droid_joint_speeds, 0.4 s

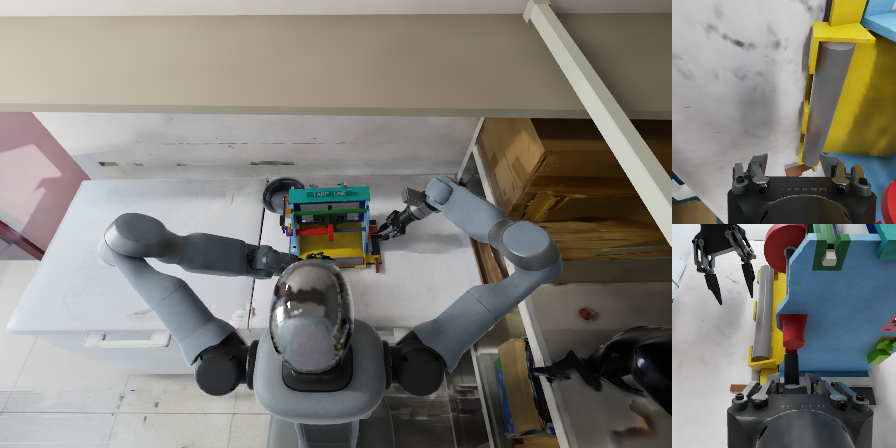R joints -116 -41 66 86 65 1 -59, 493 -186 115, -3 57 -82, 100 5 0, 31. L joints 116 50 -61 -126 111 0 2, 381 -22 71, 26 -70 -67, 95 5 31, 65. Camera -174 -43 1177, 56 1 -83, 1 -100 -1

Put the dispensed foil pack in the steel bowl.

[0.12, 0.05, -0.02, -0.05, 0.00, 0.00, -0.17, 0.68, 0.00, 0.00, 0.00, 0.00, 0.00, 0.00, 0.00, 0.37]
